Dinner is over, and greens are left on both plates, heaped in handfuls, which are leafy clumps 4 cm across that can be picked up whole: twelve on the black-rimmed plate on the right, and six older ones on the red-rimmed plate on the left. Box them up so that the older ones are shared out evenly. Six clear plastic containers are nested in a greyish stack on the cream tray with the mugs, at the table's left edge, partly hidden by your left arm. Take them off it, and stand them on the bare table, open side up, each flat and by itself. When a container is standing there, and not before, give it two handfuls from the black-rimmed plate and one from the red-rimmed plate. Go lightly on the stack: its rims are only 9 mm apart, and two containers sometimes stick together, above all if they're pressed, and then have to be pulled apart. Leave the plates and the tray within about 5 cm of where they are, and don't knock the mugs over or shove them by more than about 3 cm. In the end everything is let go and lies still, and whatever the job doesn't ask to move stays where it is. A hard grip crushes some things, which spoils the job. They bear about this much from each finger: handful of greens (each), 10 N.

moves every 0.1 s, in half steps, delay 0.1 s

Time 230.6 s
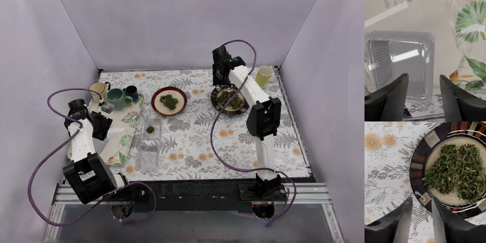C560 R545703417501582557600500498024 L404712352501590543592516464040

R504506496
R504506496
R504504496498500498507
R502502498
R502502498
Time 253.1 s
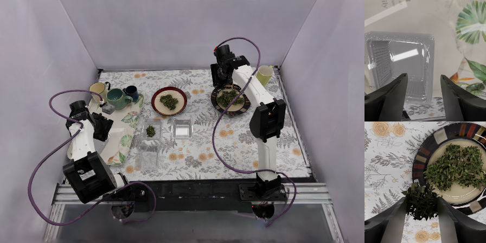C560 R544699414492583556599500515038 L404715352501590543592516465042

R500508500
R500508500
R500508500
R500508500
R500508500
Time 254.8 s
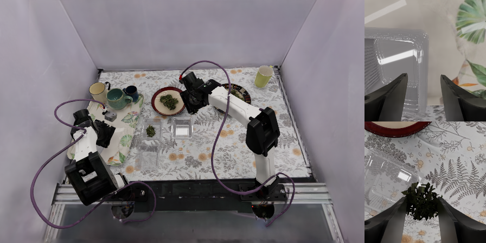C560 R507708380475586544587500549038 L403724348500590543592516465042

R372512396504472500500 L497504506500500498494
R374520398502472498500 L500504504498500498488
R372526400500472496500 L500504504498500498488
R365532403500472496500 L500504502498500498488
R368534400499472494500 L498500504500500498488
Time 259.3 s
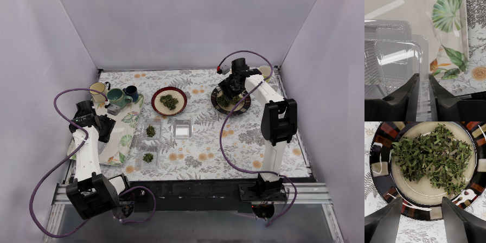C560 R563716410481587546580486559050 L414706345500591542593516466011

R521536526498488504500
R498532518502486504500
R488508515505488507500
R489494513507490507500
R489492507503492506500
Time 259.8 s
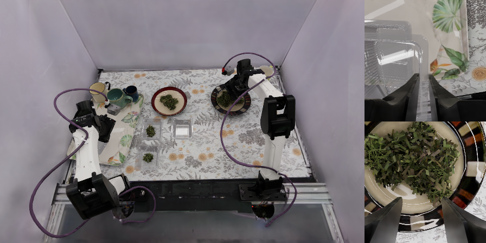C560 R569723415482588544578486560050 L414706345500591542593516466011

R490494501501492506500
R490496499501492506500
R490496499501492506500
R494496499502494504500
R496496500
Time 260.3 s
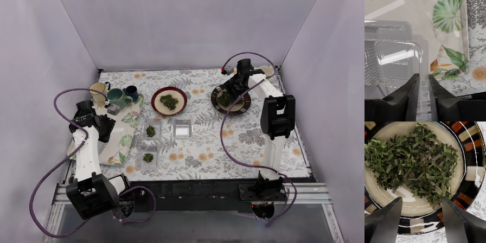C560 R568723415479587544577487562050 L414706345500590543593516466011

hold
hold
hold
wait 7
R504514500502512498500 L518498498
R508532499503524494500 L537498496500498500500
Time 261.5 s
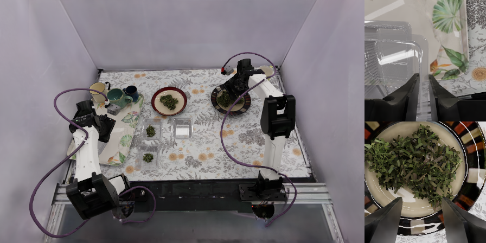C560 R568723415478587544576488563050 L414706345501590543593516465011

R510548501505532492500 L586496489500492500500
R511546507507534493500 L619498476500482500500
R508538517511528495500 L644500467498472502500
R504536521510518497500 L647504463496462502500
R500534520508510497500 L641512463494450503500
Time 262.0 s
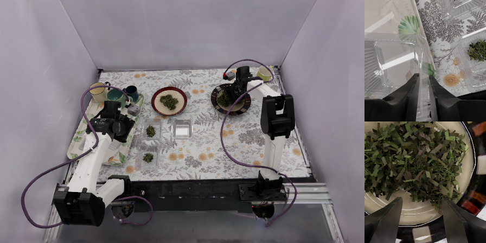C560 R571733413486588545584486553050 L434705345506589545589516456011

R498538516506506497500 L634514468495442506500
R497534512502506498500 L633508480503436506500
R497532506498506498500 L638504490510434505500
R498528504498506498495 L639506495514434503500
R496524502496504498495 L641504497516438502500
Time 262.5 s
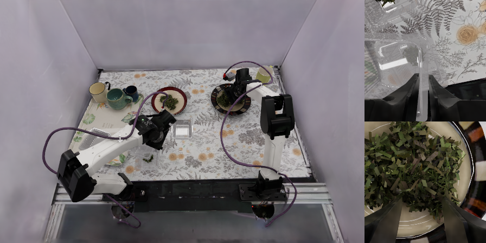C560 R572735415487586550585484550049 L472710336498593537593515466011

R496524502496504498494 L641508497516440502500
R496526500496504498494 L639512497514444503500
R496522498496504498494 L602538501514454505500
R496520498496502498494 L564562503514462505500
R494520495494502499494 L511574507513472507500
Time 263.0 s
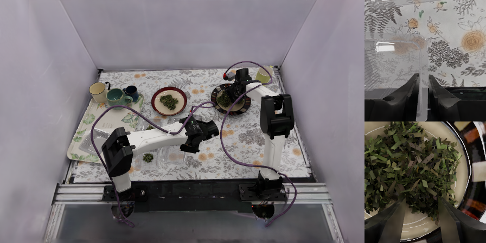C560 R572736416489585551586482548040 L504717332491592537598515488011

R495520493494500501494 L494570517515478506500
R493518491494498501494 L486556521515486506500
R491516489494498503494 L486544521514490505500
R491516487494498503494 L488524521514492505500
R491514487492498503495 L486512519513492507500
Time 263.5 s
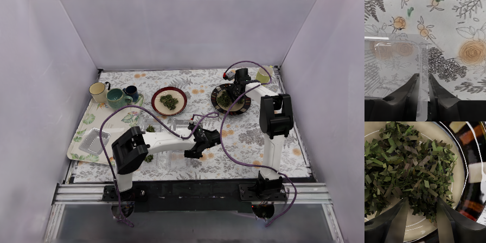C560 R573736417491585552586480547033 L506728332487592537599515495011

R492512485492498503495 L482506516511492509522
R490510485492496503507 L478506516511492511522
R492510485492496503500 L476506514511494511518
R490508485492496503500 L476504514511494511500
R489490489496496504500 L479484512509494511500
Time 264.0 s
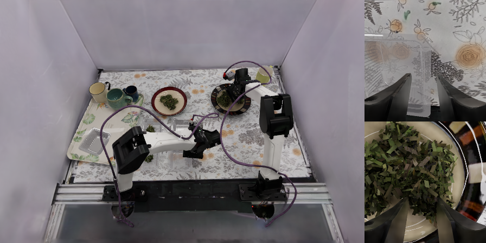C560 R572736417491585553586480547033 L507729332488592538599515497032

R489474491500496504500 L481466508507496509500
R488434495510496505500 L481426506503498506500
R488394499517496506500 L483390508
R474352497525500509500 L438388516504506498500
R460312498533502512500 L385404522504510498500
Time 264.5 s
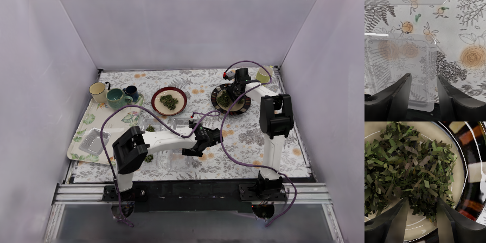C560 R572735417491585553586480547033 L505725333483590540598519499032

R415306485520516520500 L328432528502516502500
R380322473503530528500 L312454532502522504500
R371354466489538531500 L318474533500528504505
R382392453479540528500 L330484532500534504505
R429446450474536519500 L340486533498538500505
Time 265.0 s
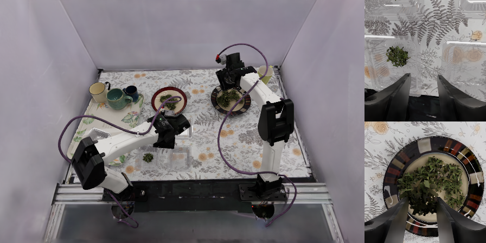C560 R554707418485577562591487539033 L476713338484590542598518499033

R467480452473532511500 L346486532498540498500
R498492460479522504500 L348488534498544498500
R513478475490516501500 L352488535498548498500
R513468487500508500500 L353490537500552498500
R513462495504506500500 L355490541502556496500
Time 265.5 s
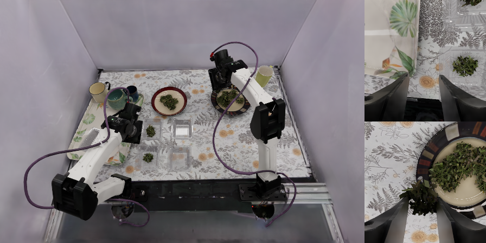C560 R542704411487584552597500525033 L436710344486591540598518493037

R510464497506504501500 L363492544504558496505
R510464499506502501500 L372492549506558497505
R508464499506502501500 L404498554512556497500
R506464501508500501500 L425502559520550498500
R504470500506500501500 L462510552522542498500
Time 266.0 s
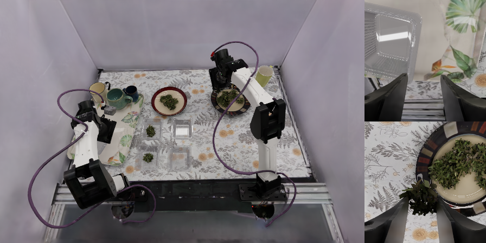C560 R543703411488585552597500524033 L407714346494594534597514479042

R502476498 L485512547520532498500
R502478498 L500506538518524498500
R502480500 L507502527516518498500
R502488500 L508496523515514496500
L508494521513512495500
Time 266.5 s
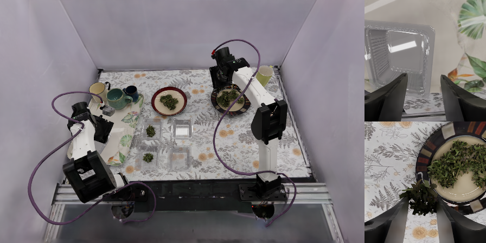C560 R543700411487583554597500523033 L403717349497592538594516468042

R500504502 L508492519513510495500
R500508502 L506492519513510495500
R500508502 L506492515511508495500
R500508502 L505494511508506497500
R500508502 L504496504
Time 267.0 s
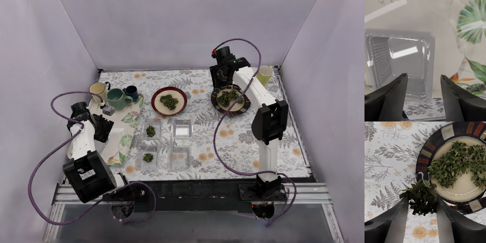C560 R543699411487583554597500523033 L404717351500591542593515466042

R500508502 L502496502
R500506502
R500506502
R500506502
R500506502
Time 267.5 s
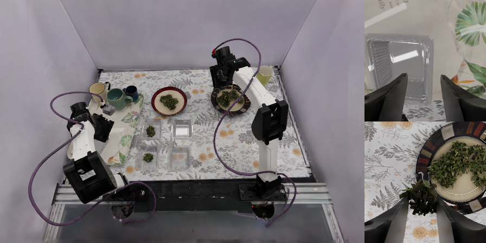C560 R543699411487583554597500523033 L404716352502590544592515464042

R500506502
R487510489498496500500
R474512477498494500500
R438520443498484500500
R405526412496476498500
R371516384500470500500
R356498378506468503500
R362494381508470505500 L497512490
R369498386505474507500 L494524483
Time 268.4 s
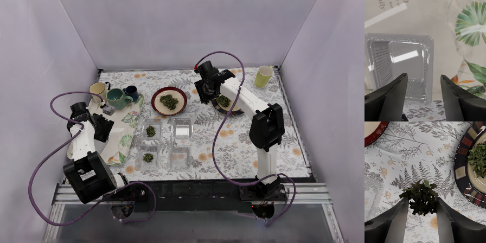C560 R524706392481586547591498541033 L404716352502590544592515464042

R373508388504476504500 L494536479
R373516384502476504500 L494540483500500502500
R374518380500476502500 L496536496
R374520380500476502500 L496532504
R374526380498478502500 L495528510
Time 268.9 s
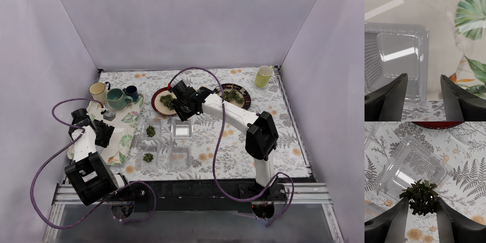C560 R498707369470586542579498561033 L404723347501591542593514466042

R371534384496478500500 L495526510
R367536387496478500500 L497520508
R371536384496476498500 L497514508
R378536381494476495500 L497510506500502500494
R384536379495476493500 L500510504498502500494
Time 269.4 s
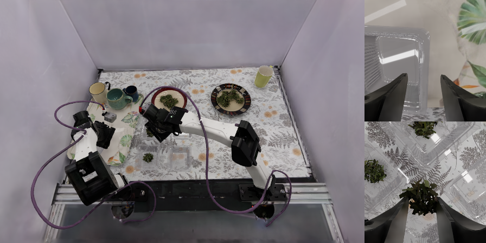C560 R471711347461585535565499576033 L403726348500590544593516466041

R406552398495482493500 L500510502498502498488
R431572414495486491500 L500510502498502498488
R473598447495494489500 L500508502498502500488
R491606473497500492500 L502506502500502500488
R499592492 L502502500500502500488
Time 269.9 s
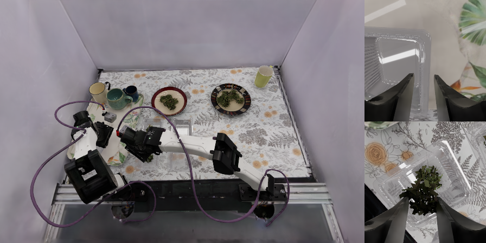C560 R454720329458587527553499585033 L403727348500590543593516466023

R496576496 L502502500500502500489
R492550497 L502502500500500498491
R492534497 L502502500500500498493
R496528496500504500514 L504486500500500498494
R501530494498504498512 L504470500500500498495
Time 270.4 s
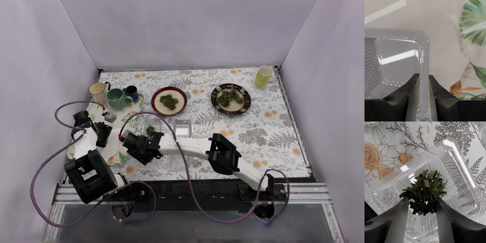C560 R453728329458587527553499585034 L403727349500590543592516466011

R505532494498504498509 L502444500500500498495
R505532494 L502418500500500498504
R507512495 L506396501
R504484496 L513390495
R504426500 L544418479
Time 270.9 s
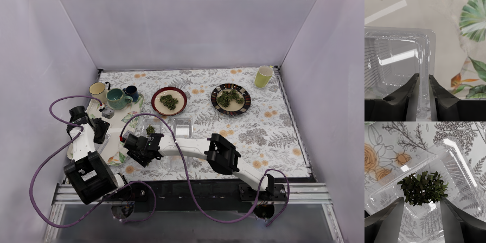C560 R453731329459587527555499584045 L402718350500590543592516466011

R506376503 L574444466
R547374531500498502500 L578470462
R597402554500496500500 L562484464494494497500
R655458577499492492500 L530500467492488499500
R660460599502490500500 L509506475490486499500
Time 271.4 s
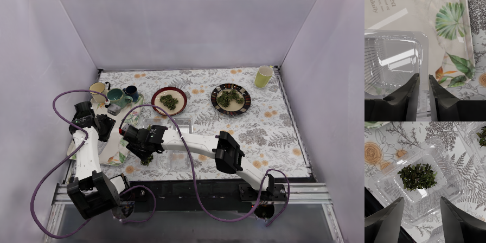C560 R455718331458586528555500584045 L413708348503588547590518461011

R638448603504486515500 L500504480492488501500
R618444597508480523500 L497498486494490501500
R611450590508476523500 L499498488496492502500
R611458588508474521500 L499498490496492502500
R615462589508474519500 L499496492498494502500
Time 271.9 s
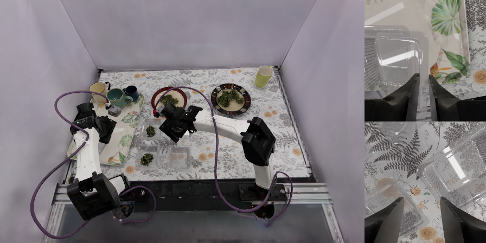C560 R489717351462588528557498582045 L414709345502590544592515463011

R617464589508474519500 L499496494
R620466585508472519500 L498496498
R618466583508472519500 L500496500
R618468581508470517500
R616470579508470517500
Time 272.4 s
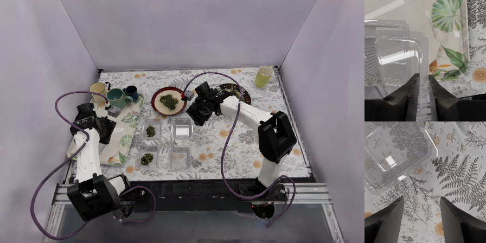C560 R520716374457586528555500584045 L414709344500590543593516466011

R619472575506470515500
R619474573504468515500
R617478577504468515505
R615486574503468514505
R615488570501470514500
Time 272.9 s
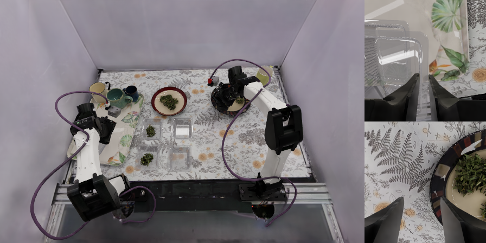C560 R548715394452582530550498586048 L414709344500590543593516466011

R613486568501470514500
R606486563500470516500
R601490555498472516500
R571510534496474516500
R542528517494478515500
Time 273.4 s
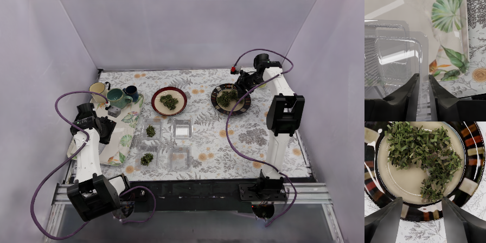C560 R575716415449581529544496590049 L414709344500590543593516466011

R507532493492480517500
R487522489496484516500
R479500490500488516500
R479484492503490514500
R481482492501492514500
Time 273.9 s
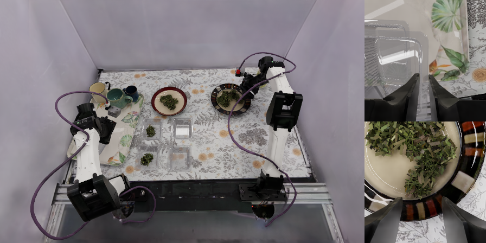C560 R581724417446581523539500592049 L414709344500590543593516466011

R481482490501492514500
R481482490501492514500
R481482490501492514500
R483484490501494514500
R487486493499496512500
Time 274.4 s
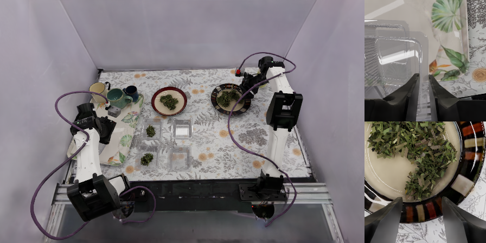C560 R580724417444580523537500593049 L414709344500590543593516466011

R492488495499498508500
R498490496
R502492500
R504496500
R504496502
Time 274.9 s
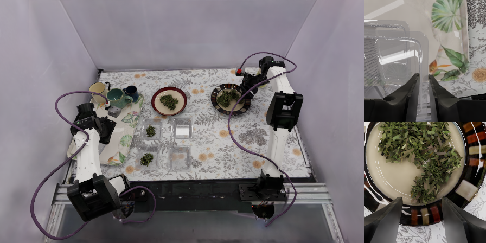C560 R578723416440577521535502594049 L414709344500590543593516466011

R502498504
R502498502
hold
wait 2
R502518500498500496500 L516498498500502500500
R504536500499500494500 L531498493500506500500
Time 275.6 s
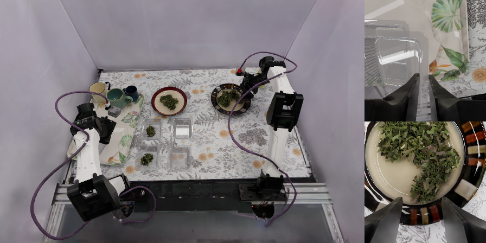C560 R578722416440577521535502594049 L414709344501590543593516466011

R504556498497498492500 L574498482500514500500
R506574499495498489500 L606500467498516500500
R506578499497498490500 L636508450492520499500
R504582502497498490500 L643520437486516501500
R504580500497498492500 L640528434484514502500
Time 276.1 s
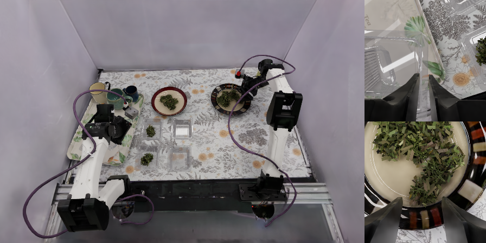C560 R579727416440578521535502594049 L431704344509587549584519450011

R504572504499500492500 L633532436483510504500
R502556502499500492500 L625532441487512507500
R500544500499498492500 L624532451491516509500
R500534500499498494495 L627528461495520510500
R502534498499500494495 L636520472501524506500
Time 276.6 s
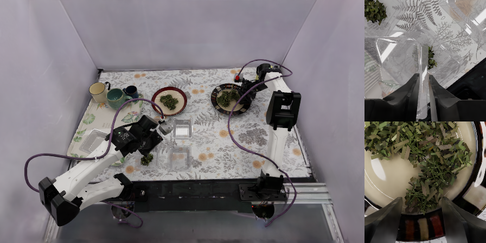C560 R579734416441578521535502594049 L464706331524589538565515425011

R500534496497500494494 L647508483506526501500
R499536494497500494494 L654500486510530497500
R500528496497500494494 L658500487511532495500
R503526494494500495494 L660504485509536495500
R505524492494500495494 L661506481508540497500
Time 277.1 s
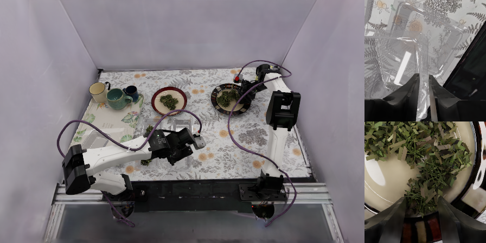C560 R579735417441578522535500594039 L496711322530592526538514408011

R505524490494500495494 L663506479508544497500
R505522490492500495494 L661510477506548497500
R503522488492500495494 L658514474506552499500
R505520488492500495495 L617544482504540498500
R505516490494502497495 L582572489504530500500
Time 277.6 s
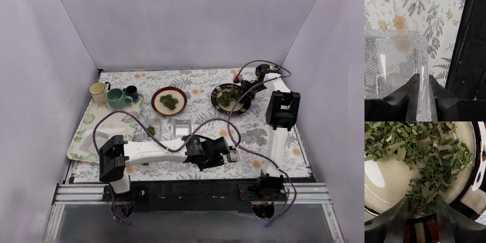C560 R579735417442578522534499594034 L525713317538591519513515402011

R505514490494502497507 L534586498504516502500
R505512492494502497500 L514584501504508502500
R503512490494502497500 L499574506
R505510492494502497500 L497560506
R504494496498502498500 L499542506
